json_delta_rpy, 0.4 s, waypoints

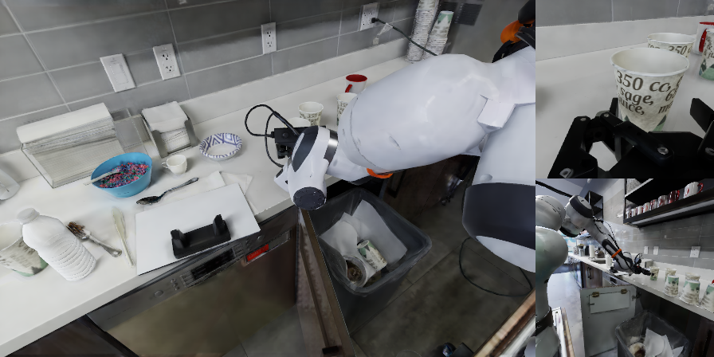R 747 61 65, 82 -54 -20, -55 -84 1, 88. Camera 173 502 538, 66 -36 -66, -52 -85 -6

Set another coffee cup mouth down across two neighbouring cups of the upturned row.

{"arm": {"position": {"x": 28.2, "y": -9.2, "z": -14.4}, "rotation": {"roll": 0.7, "pitch": 0.8, "yaw": 0.7}}}
